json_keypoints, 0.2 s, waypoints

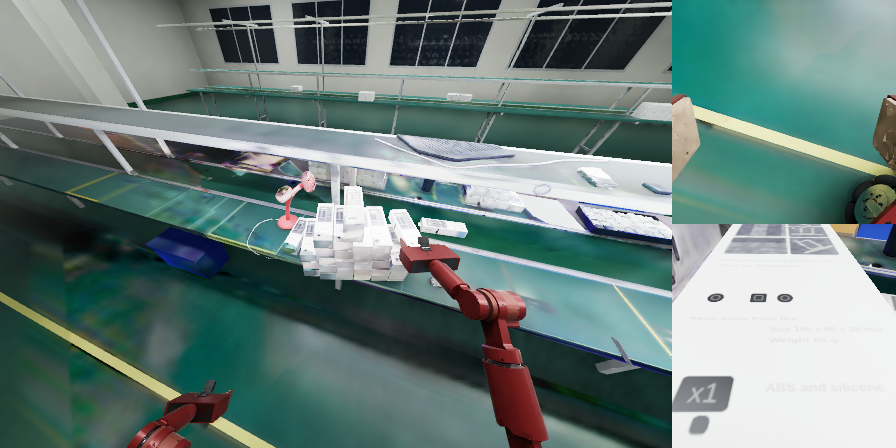R 796 -263 180, 93 7 -35, 8 -100 0, 64. L 437 405 -203, 35 0 -94, -1 -100 -1, 74. Base. Camera 357 0 666, 74 0 -68, 0 -100 0
{"right": {"points": [683.7, -272.1, 222.2, 792.4, -221.5, 179.8, 799.0, -305.4, 180.0]}, "left": {"points": [394.8, 405.2, -90.6, 436.1, 358.3, -203.3, 437.0, 452.3, -202.9]}, "base": [0.0, 0.0, 0.000]}

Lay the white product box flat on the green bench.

{"right": {"points": [683.3, -284.8, 231.1, 793.0, -244.9, 188.7, 797.8, -308.7, 189.5]}}
